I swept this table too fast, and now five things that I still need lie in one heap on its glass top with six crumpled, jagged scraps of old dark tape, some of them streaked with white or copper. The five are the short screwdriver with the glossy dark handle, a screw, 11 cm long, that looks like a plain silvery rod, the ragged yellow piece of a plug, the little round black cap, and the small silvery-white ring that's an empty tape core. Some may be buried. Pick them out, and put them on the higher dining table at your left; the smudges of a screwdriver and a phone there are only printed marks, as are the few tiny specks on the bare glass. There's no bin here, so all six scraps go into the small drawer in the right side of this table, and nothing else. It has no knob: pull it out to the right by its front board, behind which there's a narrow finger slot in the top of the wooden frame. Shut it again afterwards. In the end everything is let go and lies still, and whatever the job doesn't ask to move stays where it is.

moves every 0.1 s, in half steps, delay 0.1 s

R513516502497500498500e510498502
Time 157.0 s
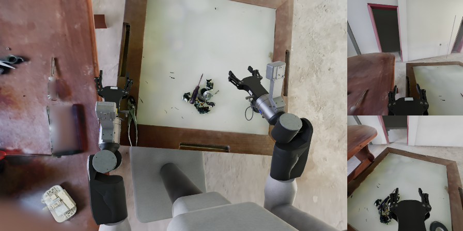C579 R588672302478559577596501526070e619664179 L479665294503524597600504496071e483661149

R550556506486502495500e535492510
R608600510472508490500e565480519
R671618510465516488500e591468527
R725608506463524486500e605454532
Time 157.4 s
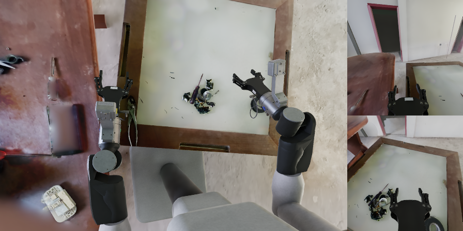C579 R601686303482570569597502523070e627661182 L479665294503524597600504496071e483661149

R760578502465530488500e609440533
R764536497471534492500e600432531
R744498493481536496500e585432525
R692478491490530498500e563442518
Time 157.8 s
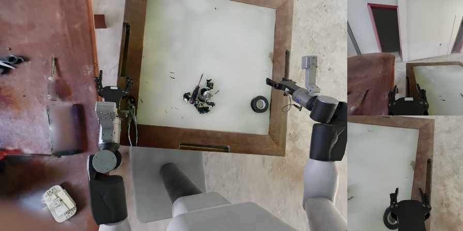C579 R645700302497584554600500505070e646651187 L479665294503524597600504496071e483661149

R619476493496520499500e539462510
R548488497498508499500e517484504
R513496499
hold
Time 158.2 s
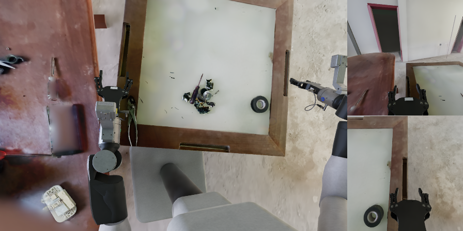C579 R671697301505587550600500491070e654643189 L479665294503524597600504496071e483661149

hold
hold
R500512500500500500460 L503502500497504500480
R499524502500500500460 L506502499496506502480
R497532500499500502460 L506500499494510505488
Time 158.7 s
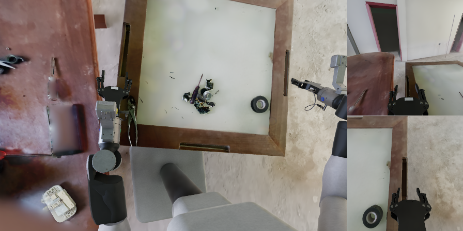C579 R672698301505587550600499491048e654643190 L480665293505525597600504494058e481661149

R496534499499500502479 L511504498490516508500
R497532500500500500491e507492497 L511504498487518508500
R496532499e510490497 L514504498486520510500
R503532495 L514502498486522510500
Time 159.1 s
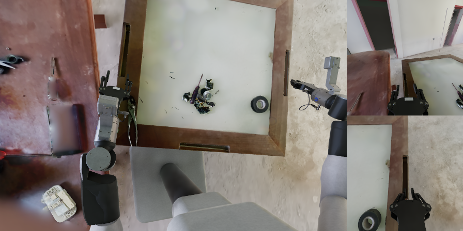C579 R671704302505586550600500490018e654643190 L482667293514533593598508482052e475660151

R500532497 L514502498486522510500
R498532499 L513502499486520510500
R494534501 L514504498486520510500
R496536499 L516506499486522510500
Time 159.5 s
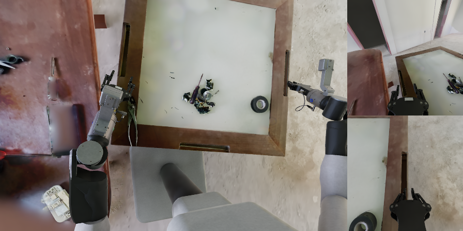C579 R671710302506587550600499491018e655643190 L485668292525544586594512467052e465658156

R496536499e502498504 L514506498485522511500
R496522499500500503482e506494502 L514506498485520511500
R502506497500500500482 L514506498486520510500
R501500498500500500493 L514508498484522509500
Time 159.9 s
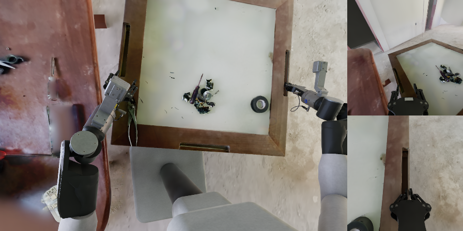C579 R671716302505587550600500491006e655643191 L489669291534555576586514452052e455654163

L512506496484522509500
R520500497 L513504499485520511500
R539500496 L513506499485520511500
R558500494 L513506499486522510500
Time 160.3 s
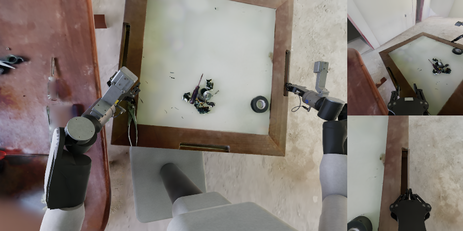C579 R671716302504587550600501491004e655643191 L492671290540564565578513439052e447649171

R561500494 L510508497486520510500
R561500494 L510506497485520511500
R561500494 L511506498485520511500
R562500492 L510504500486520510500
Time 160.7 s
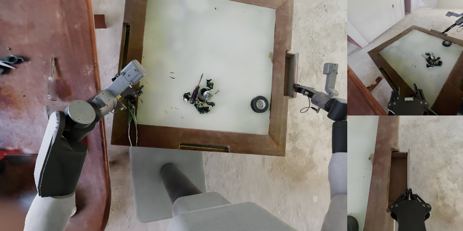C579 R683716300504587550600501491004e659638193 L495673289545574549565510425052e440642182

R562500492 L511506498484520509500
R562500492 L508506499485520511500
R562500492 L510504500485520511500
R562500492 L511504498486520510500
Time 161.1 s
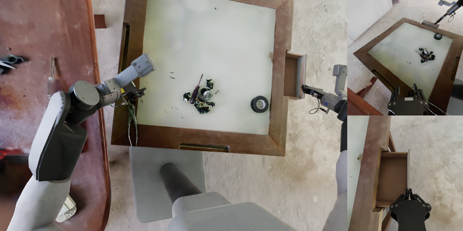C579 R694715299504586550600501491004e661634196 L498674288546582533552504415052e437635192

R562500492 L513504499486520510500e492454553
R539500496498502499526 L507502500491512506500e493466534
R517500497498502499526 L495498504
R503500500500500500520 L496502499
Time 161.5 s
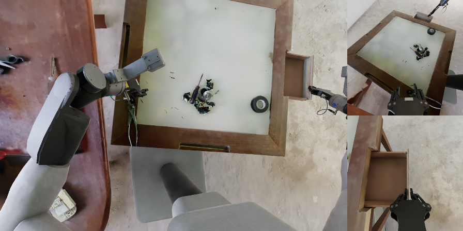C579 R703716298505587550600500491018e661632200 L500675288545587522543500410052e436629200

hold
hold
hold
hold
R497470500498498499520
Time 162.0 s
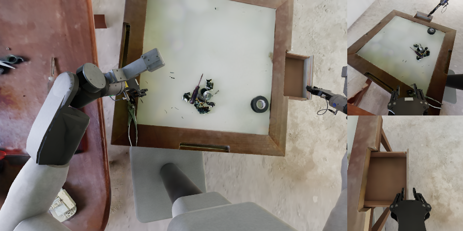C579 R704716298504587550600500491030e662631200 L500675288545587521543500410052e436629201

R496440499498496499520
R499450502501496498512
R485458497496484492500 Le489480502
R466452493490470490500 Le486476502
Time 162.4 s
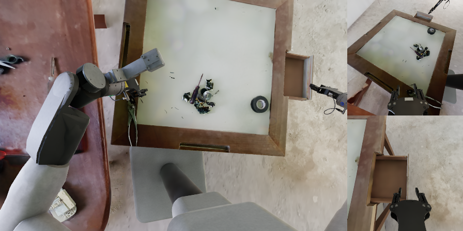C579 R702707298504587549600499494049e665627197 L500675288545587521543500410052e436628201

R477462498494478491500 L496498502
R483470496494482491500
R476470493492478494500
R478464497493478493500
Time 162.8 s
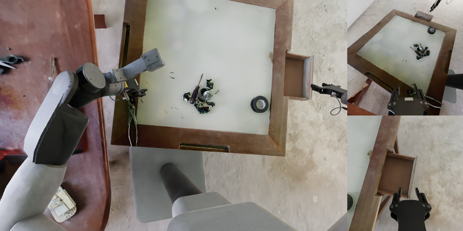C579 R697699298501589545599494511049e668621195 L500675288545587521543500410052e435626201

R488480499496488495500
R487486498498490496500 Le490480500
R485484497496488495500 Le489480502
R487482498496488495500 L496500502
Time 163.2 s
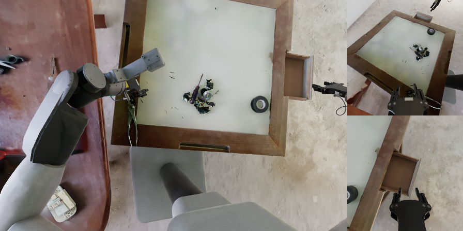C579 R694694297500591542597490521049e670616195 L500675288545587521543500410052e434625201

R491486499497490498500
R490488500498492499500
R492486501500492497500
R488488499497492498500
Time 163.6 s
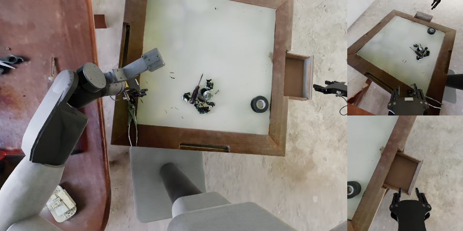C579 R692691297499592540595489528049e671614195 L500675288545587521543500410052e434624201

R491490499497492498500
R493492503 Le493488500
R497496500 Le494488498
hold
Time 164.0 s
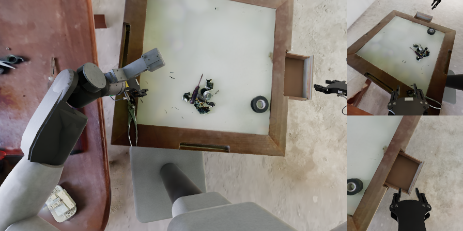C579 R691690297498592539594488532049e671612195 L501675288545587521543500410052e433623201

hold
hold
hold
hold
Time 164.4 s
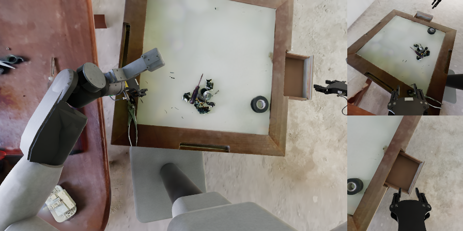C579 R691690297498592539594488532049e671612195 L500675288545587521543500410052e433622202

hold
hold
R484500501500492497500
R468502500499482494500
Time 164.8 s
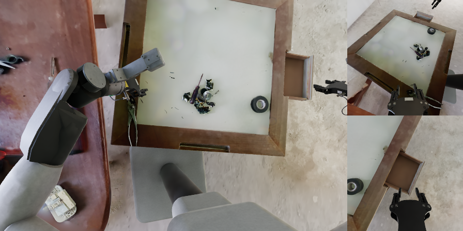C579 R690689297498592539594488533049e671611195 L500675288545587521543500410052e433622202

R451506497499472492500
R440508495497464490500
R437508495497462490500
R438506498499462492500
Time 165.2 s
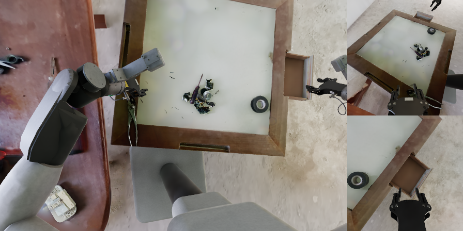C579 R682690297496592538585483550049e672610194 L500675288545587521543500410052e433622202

R438504498499462492500
R440504499499462492500
R438502501499462492500
R436504501499464492500
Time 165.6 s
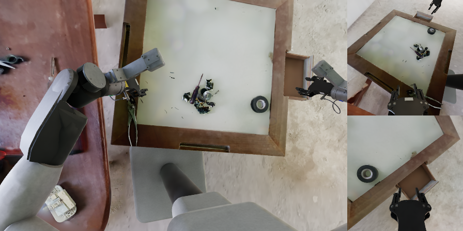C579 R668691296492593535564478574049e672609195 L500675288545587521543500410052e433622202

R434504500499462492500
R434504500499462492500
R434504503499462492500
R432504503500462493500
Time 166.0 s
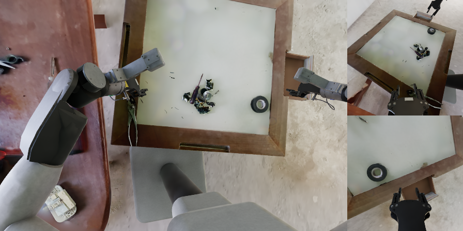C579 R656692296490595530539476589049e671611197 L500675288545587521543500410052e433622202

R432502503500464493500
R431504501499462492500
R430504502500462493500
R430502502500462493500
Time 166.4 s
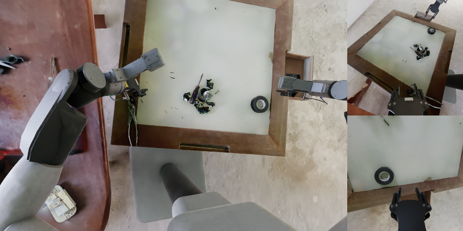C579 R643693296488596527512475596049e669616201 L500675288545587521543500410052e433622202

R431502501499462492500
R429502504499462492500
R429502504500462493500
R429502504499462494500e485504536
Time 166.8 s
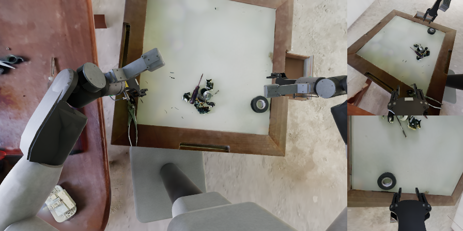C579 R632694295489597523486476596049e666620205 L500675288545587521543500410052e433622202

R433504502499462492500e484500540
R436500504500462490500
R432500503499462492500
R432502503499462492500
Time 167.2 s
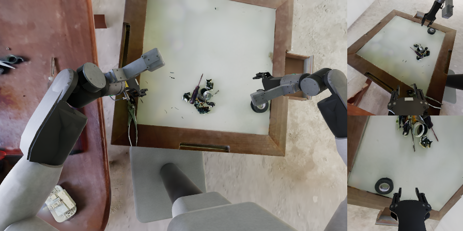C579 R617695295489598518455479587049e662621213 L500675288545587521543500410052e433622202

R432502503500462493500e476498544
R434502503500464493500e478490546
R439500506500462490500
R438500505500462490500
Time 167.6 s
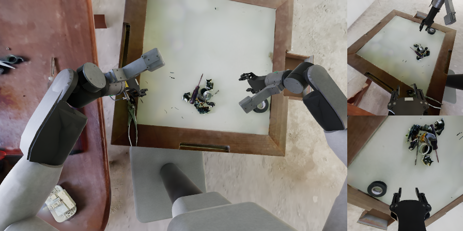C579 R604696295491599514432484571049e657622221 L500675288545587521543500410052e433622202

R436502504500462490500
R437502502500462490500e466484549
R436502501500464490500e466474552
R441498507501462488500
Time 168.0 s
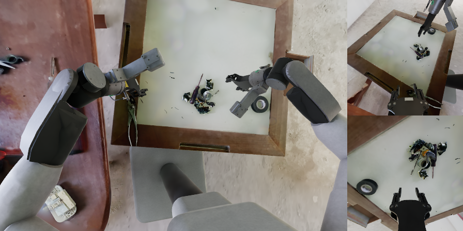C579 R592698294494599511414490550049e650623230 L500675288545587521543500410052e433622202

R441500507500464490500
R449502503500472493500
R459502503499476494500e471474534
R479500502500488497500e486462527
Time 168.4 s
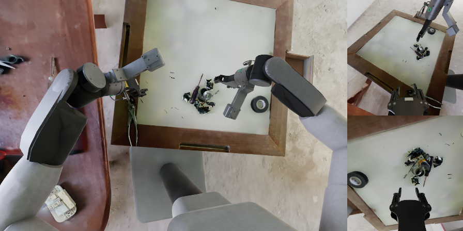C579 R580698294497600509404495528049e642621237 L500675288545587521543500410052e433622202

R489494509503490495500
R485498507502488494500
R479500502501488496500
R483500503500490497500e485468521
